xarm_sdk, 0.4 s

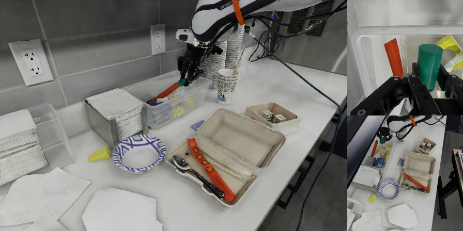R 779 -199 97, 27 4 -96, -92 29 -24, 30. Camera 393 495 431, 45 -71 -54, -84 -54 1
arm.set_servo_cartesian([778.5, -199.2, 97.1, -165.8, 6.7, -105.9])
arm.set_gripper_position(289)

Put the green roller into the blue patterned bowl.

arm.set_servo_cartesian([746.0, -186.7, 164.0, -167.5, 6.5, -106.8])
arm.set_gripper_position(0)
